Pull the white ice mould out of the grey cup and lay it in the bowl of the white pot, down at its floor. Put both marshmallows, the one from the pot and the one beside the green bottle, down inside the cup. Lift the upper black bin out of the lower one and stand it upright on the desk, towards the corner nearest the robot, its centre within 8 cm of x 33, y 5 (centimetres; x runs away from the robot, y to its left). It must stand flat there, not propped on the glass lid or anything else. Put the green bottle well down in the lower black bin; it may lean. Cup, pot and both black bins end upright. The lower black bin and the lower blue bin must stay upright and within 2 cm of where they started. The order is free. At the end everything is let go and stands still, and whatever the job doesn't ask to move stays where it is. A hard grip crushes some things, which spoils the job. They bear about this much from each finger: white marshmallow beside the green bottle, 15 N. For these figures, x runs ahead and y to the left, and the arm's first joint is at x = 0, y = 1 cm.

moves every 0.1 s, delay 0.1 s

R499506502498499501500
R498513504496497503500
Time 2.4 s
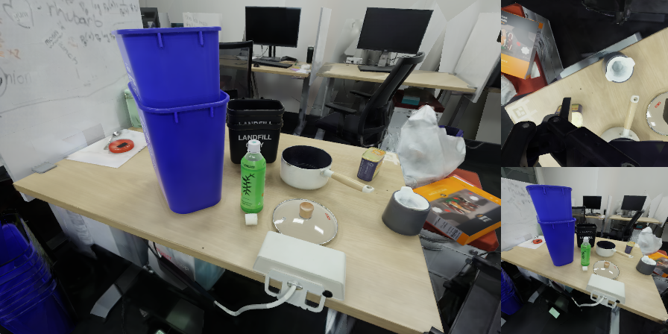C532 R620511377509599495426503433089e654442268

R496526507492494506500
R494536512489491508500
R491550518485488511500
R488560522483486513500
R486571527479483515460
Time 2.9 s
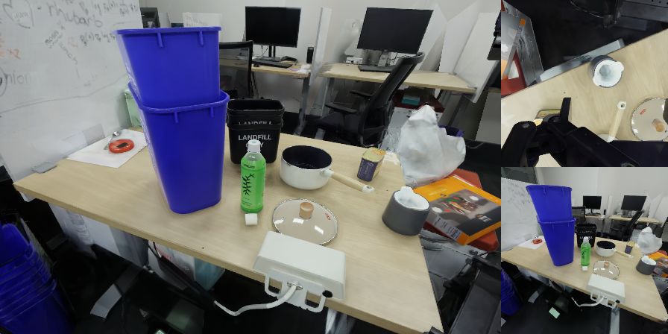C532 R619524378500598481434486426089e649442278

R486578531477481517460
R485581536475480517460
R486584540475479517460
R486585541474478516460
R487585541473478517466
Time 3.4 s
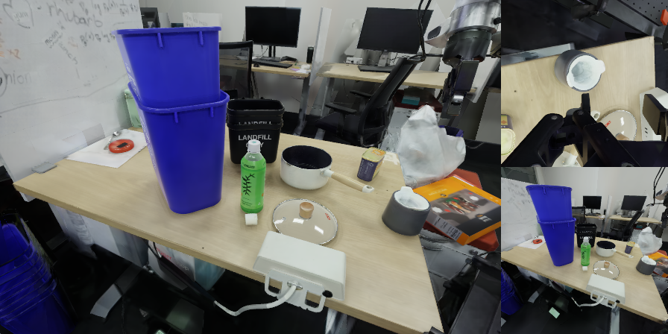C532 R613554385486586451460450423046e634448307

R488582535475480516475
R488578529478482515485
R489565515484487511494
R490551503490491508500
R491532497495495506500
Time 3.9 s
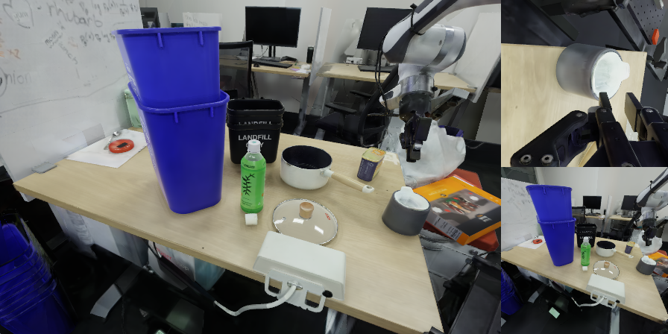C532 R610585389487569429483428433022e620469337

R492518494498498505500
R493505500500499504500
R495500503501500503500
R496499504501500503500
R497499504501501503500
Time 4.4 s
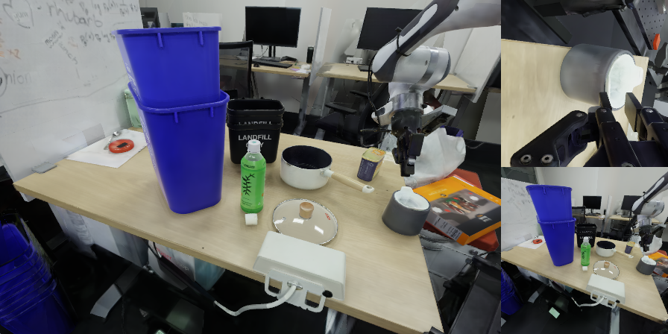C532 R609590387487566426486425435022e618474341

R497499504501501503500
R497499504
R498499504
R498498503
R499498502
R499498502
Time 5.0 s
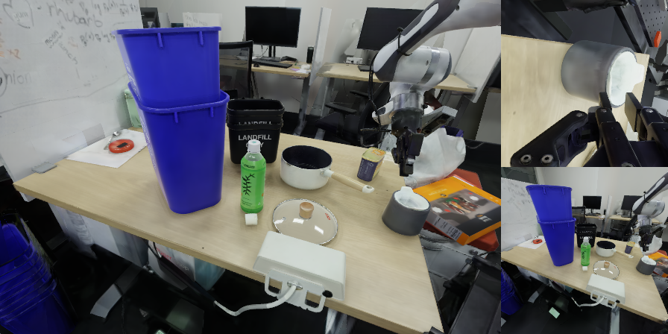C532 R608590388485567427487425435022e619474341

R499498501
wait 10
R500502496
R500504494
R499508489
R498513484500499499500
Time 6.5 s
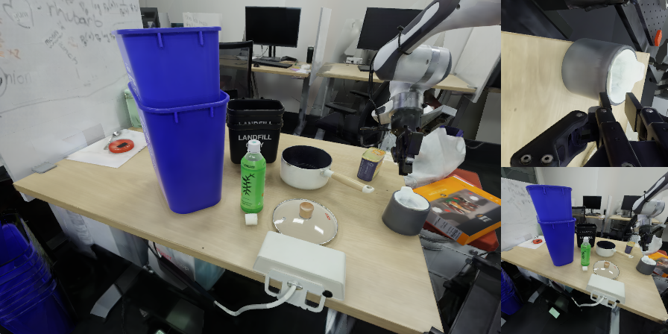C532 R608590388485566427487425435022e619474341

R497516480
R496517478
R497514480
R497512482
R498507488
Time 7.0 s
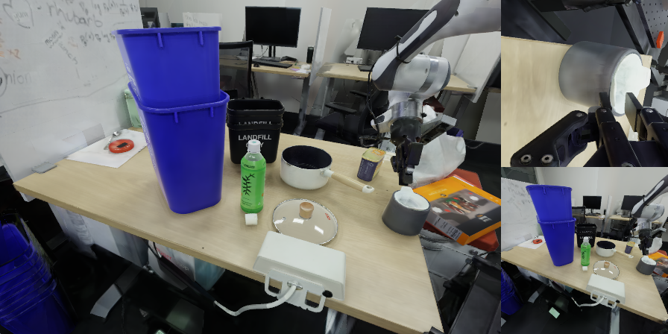C532 R607595382486566426487425435022e618474341

R499504492
R499502495
R500501496
R500501496
R500501496
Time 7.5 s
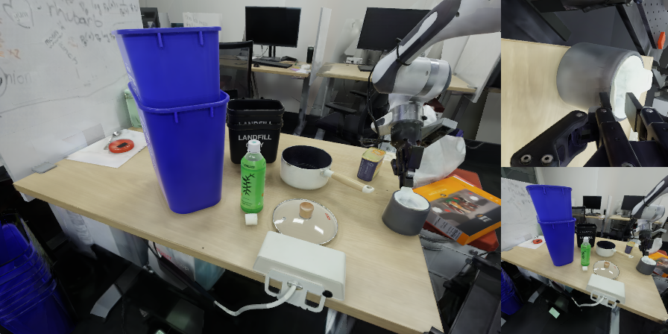C532 R607596380486566427487425435022e618473340

R500501497
hold
hold
R502500501
R501500502
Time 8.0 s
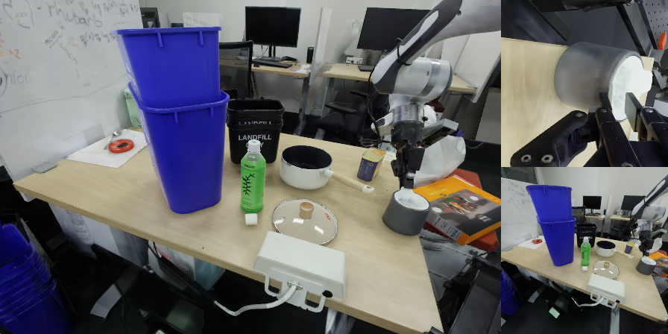C532 R607596380486567427487426434022e617472339

hold
hold
hold
hold
R500501501500499500478
R500501501500500500478
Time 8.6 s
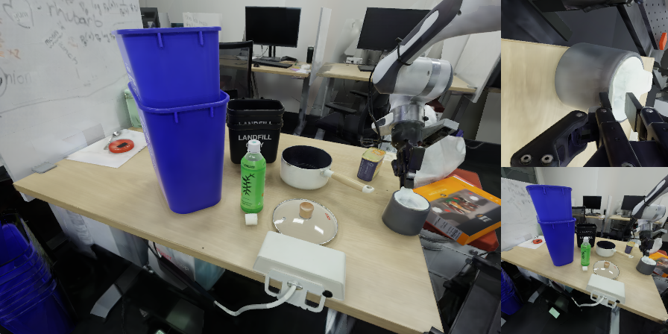C532 R607596380486567427487426434013e617472339

R500500501500500500482
R500500501500500500492
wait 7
R500499501
R500497501
R500493501
R500489500
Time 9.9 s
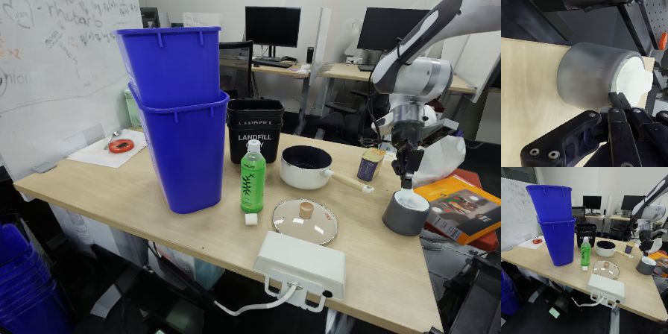C532 R607596380486567427488426434003e617472339

R501484499
R501478498
R501473497
R501470496
R502468495
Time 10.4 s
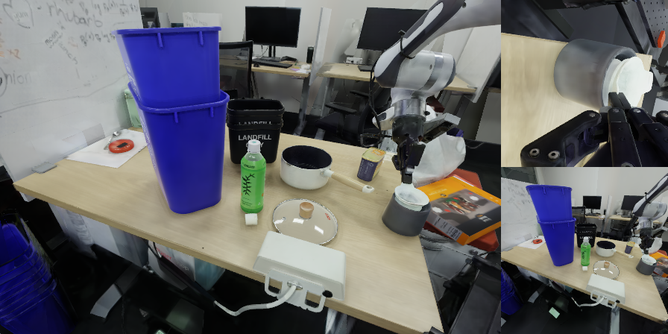C532 R606590381485568428489427433003e618469337

R503467494498499498496
R504463494498499497496
R504460494498500496496
R503455496498501496496
R502451497498501496496
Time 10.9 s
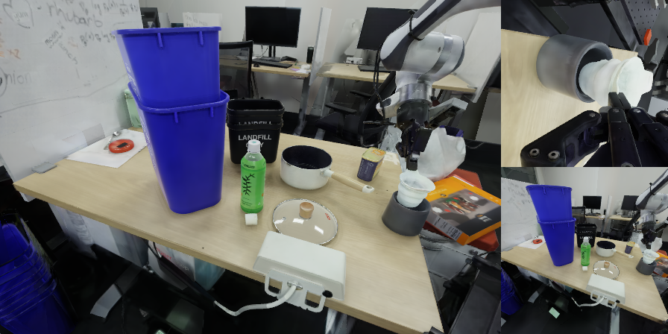C532 R606579381484567428490426433003e620465333

R494454508498506496496
R487458517498511496496
R474472534498519497496
R463483546498525498496
R456493559497531498496
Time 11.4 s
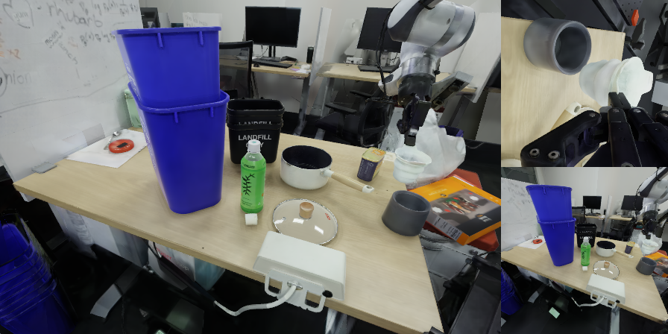C532 R598565390474569432479428434003e622463332

R452500568495534498496
R449504574495535498496
R448507578496535498496
R450508573496533498496
R454507568496530499496
